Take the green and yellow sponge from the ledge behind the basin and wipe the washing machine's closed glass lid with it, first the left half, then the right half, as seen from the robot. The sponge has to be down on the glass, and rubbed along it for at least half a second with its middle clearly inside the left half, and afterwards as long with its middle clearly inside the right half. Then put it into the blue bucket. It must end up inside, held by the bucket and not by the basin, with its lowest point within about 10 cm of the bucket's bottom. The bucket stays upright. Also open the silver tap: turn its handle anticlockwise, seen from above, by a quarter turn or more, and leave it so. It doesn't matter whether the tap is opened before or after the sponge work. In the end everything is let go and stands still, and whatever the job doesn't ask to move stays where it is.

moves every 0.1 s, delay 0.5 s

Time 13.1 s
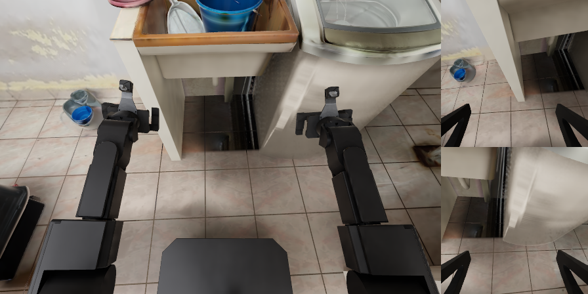C560 R574624349510554583599486498100e582607232 L435621352490553584599517500100e427606235

R500480501e491450499 L499480501e509450498
R501483500e491453499 L499481501e508453498
R501484500e492456498 L498481500e508456498
R501485499e492459498 L499483500e508459498
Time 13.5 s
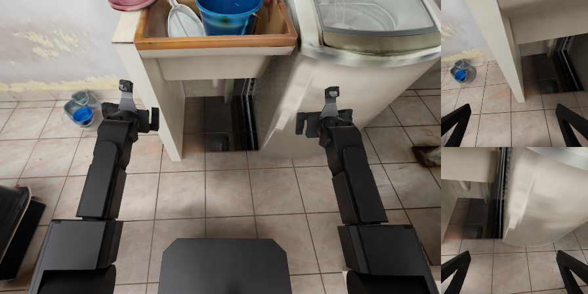C560 R574624349509554584599486498100e582607232 L436621352491552585599517500100e427606235

R500484500e492462499 L500483500e508462498
R499484500e493465499 L501483500e507465498
R500484500e495467499 L500483500e506467498
R501484499e496470499 L500483500e504470498
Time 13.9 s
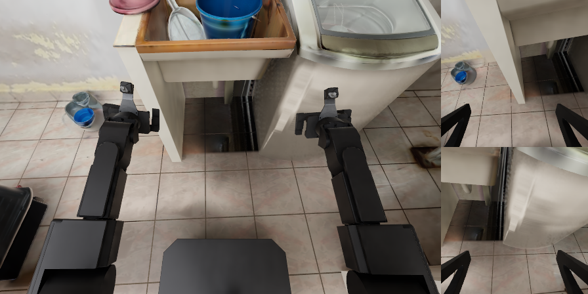C560 R574625349509553584599486498100e581607232 L435623352491552585598517500100e427606235

R501483499e496473499 L501483499e503473499
R499483500e497475500 L501483500e503475499
R499483500e499478500 L500484499e502478499
R499484500e500481500 L500485499e501481499
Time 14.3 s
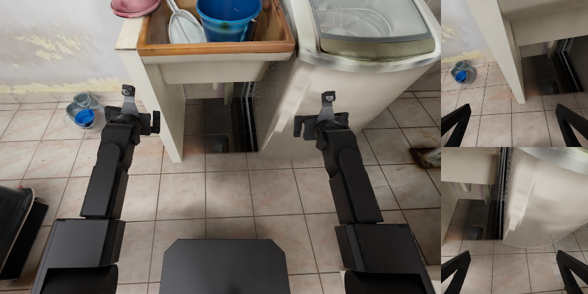C560 R574628349509554584599486498100e580607232 L435625353490552585598517501100e428607235

R499485500e500483500 L500486499e500484499
R499488500e500487500 L500489499e500487499
R499491500e500490500 L500492499e500490499
R499494501 L500495500
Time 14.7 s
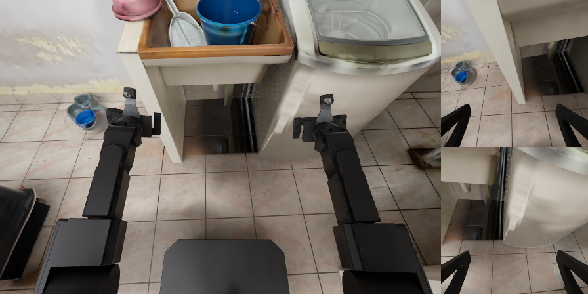C560 R574631350509554584599486498100e580607232 L435628353490552585599517501100e429607235

R499496501 L500498500
R499497501
R499497501
R499497501
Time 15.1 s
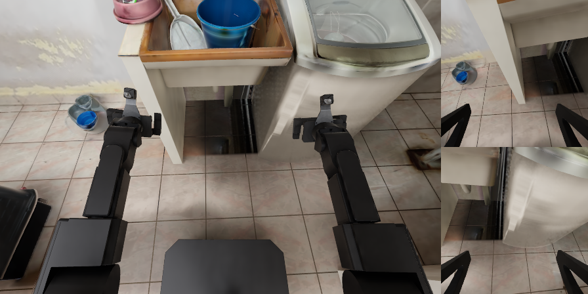C560 R574631349509554584599486498100e580608232 L435628353490552585599517501100e429607235

R499498500
R499498500
R500498501
hold
R499488498 L500493498
R498476496500500501500 L500487498500500499500
R495454495502499502500 L501474497502500498500
R494441493502499503500 L500466497502500498500
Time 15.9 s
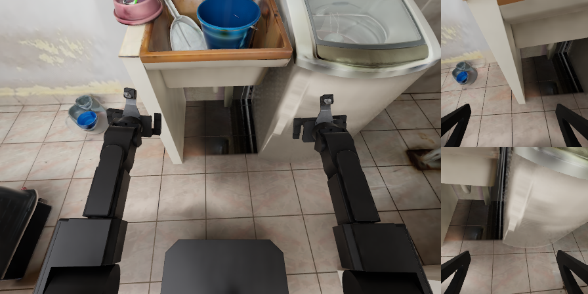C560 R574631350509554584599486498100e580607232 L435628353490552585599517501100e429607235

R497433492503500503500 L499461497503500498500
R499431493504500503500 L499460497503500498500
R499430494505500502500 L497460497503500498500
R500426497505500502500 L497458498504500498500
R498426496505499503500 L496458499504500499500
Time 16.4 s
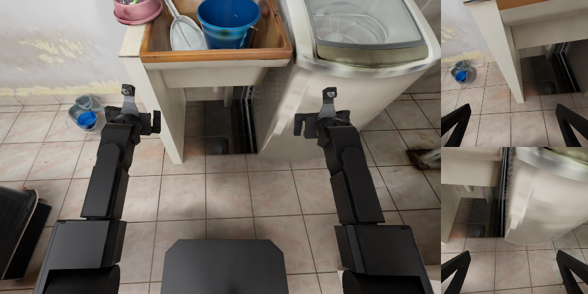C560 R572622348508557582599488499100e580607232 L436623352491553584599515500100e429607235

R499426496506500502500 L497456500504500499500
R498428494505500502500 L497454501505500499500
R496429495505499502500 L497453501505500498500
R487432499504499502500 L497455500504500498500
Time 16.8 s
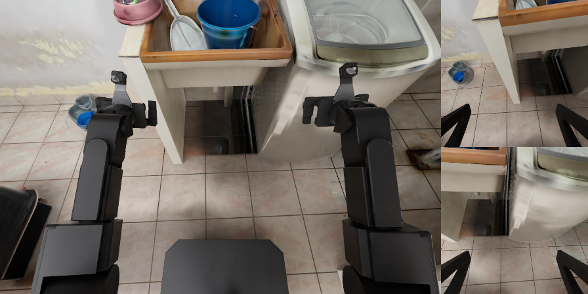C560 R570602343505560580600492500100e580607235 L437611349494553584599511500100e429607235

R478438503502499503500 L497454500505500499500
R468457509501496498500 L497459500505500499500
R474478508497497491500e590370570 L497464500504500499500
R465491509494496494500e539390565 L497468500503500499500
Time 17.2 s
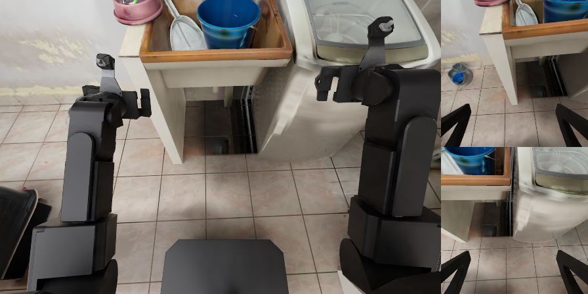C560 R567576340502560580600497500100e587600249 L437598347496553585600507500100e428606237

R461499512494496495500e502426555 L497467501504500500500
R468503517496498495500 L496467500504499500500
R469512518494500498500 L497468499503499499500
R475510512495499499500e482484523 L498476500503500499500
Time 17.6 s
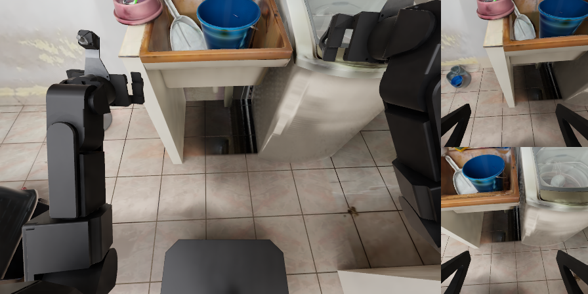C560 R559559343498559580600504499100e606576271 L438586346498551586600504499100e427605241

R478501513498498498494 L498476501504500500500
R482503514498500499494 L497478499
R476507513496500500500e479486519 L497474500503500499500
R477504511497499500500e482481519 L497476501503500499500
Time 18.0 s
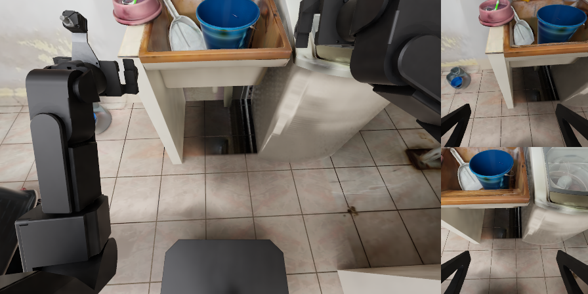C560 R546559347498564577600500502100e611553287 L438578346499551586600503500100e427605244

R486498511 L496481501e488492509
R489502508498500499500 L497483500e487492507
R488504506 L499485500
R490501506e492481510 L501486501
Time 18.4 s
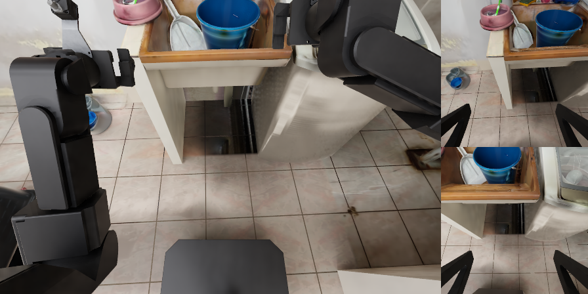C560 R537562351497568573600501504093e604551294 L438573345500550587600502499100e426604248

R492500506e494477510 L501487501
R494495507500500498500 L501487501502501500500
R494499506 L501487501e489493505
R491502504 L499488500e487492504
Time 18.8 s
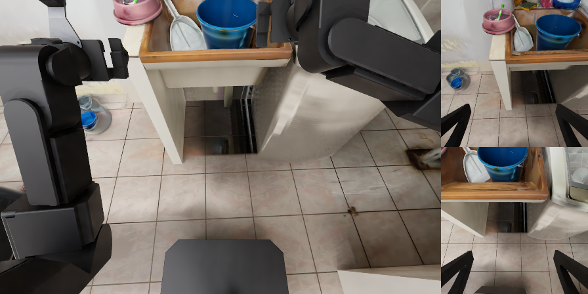C560 R532563354496569572600500505093e599546299 L437568345499549587600501501100e424602250

R494500503e495489505 L499489500
R497500503e498489504 L501491501
R500496503 L502492501
R501497502 L501492501
